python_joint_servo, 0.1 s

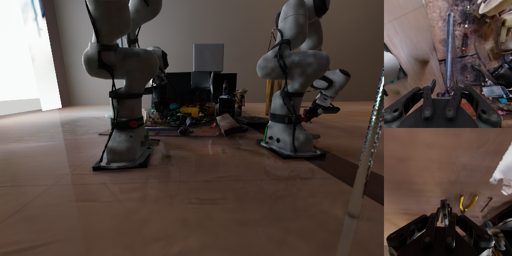R joints -28 25 -29 -130 84 141 52, 355 -765 33, 55 2 -84, -1 100 2, 30. L joints 0 -32 -33 -175 -40 140 -62, 246 199 92, -5 -11 -99, 92 -40 -1, 57. Camera -664 160 245, 97 -12 -23, -12 -99 0
right.servo_j([-0.494, 0.428, -0.514, -2.276, 1.471, 2.458, 0.908])
right.gripper.move(0.030)
left.servo_j([0.006, -0.564, -0.569, -3.052, -0.693, 2.440, -1.090])
left.gripper.move(0.057)

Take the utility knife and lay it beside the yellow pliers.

right.servo_j([-0.509, 0.491, -0.504, -2.243, 1.502, 2.469, 0.875])
right.gripper.move(0.000)
left.servo_j([0.007, -0.517, -0.580, -3.031, -0.714, 2.461, -1.051])
left.gripper.move(0.056)
